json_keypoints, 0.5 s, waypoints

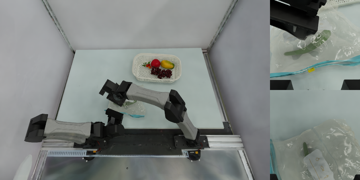R 233 110 112, 36 27 -89, 86 -48 21, 39. L 119 135 57, 78 -28 -56, -37 -93 -5, 25. Camera -177 1 955, 50 3 -87, 0 -100 -3
{"right": {"points": [189.5, 78.0, 219.2, 207.9, 124.6, 106.2, 258.7, 96.3, 118.4]}, "left": {"points": [25.4, 168.2, 124.0, 110.9, 114.3, 55.5, 127.1, 155.7, 57.7]}}

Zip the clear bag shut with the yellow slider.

{"right": {"points": [208.6, 105.8, 223.0, 217.7, 152.6, 112.2, 241.7, 143.2, 113.2]}, "left": {"points": [25.8, 157.7, 126.6, 121.1, 111.4, 65.5, 132.3, 157.1, 66.4]}}
